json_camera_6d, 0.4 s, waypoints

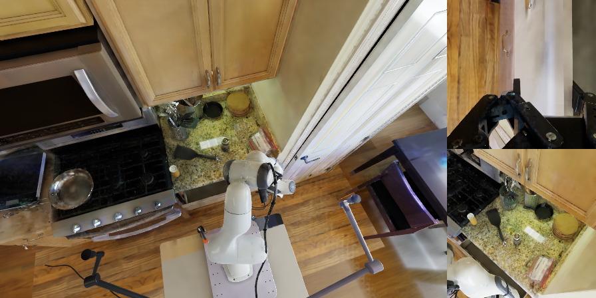R 231 272 1513, -47 16 87, -25 -97 5, 59. Camera 1400, 0 -44 -90
{"arm": {"position": [0.231, 0.272, 1.513], "rotation": [-0.847, 0.193, -0.495, -0.248, -0.968, 0.047], "gripper": 0.059}}

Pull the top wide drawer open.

{"arm": {"position": [0.247, 0.327, 1.477], "rotation": [-0.847, 0.084, -0.524, -0.276, -0.913, 0.300], "gripper": 0.060}}
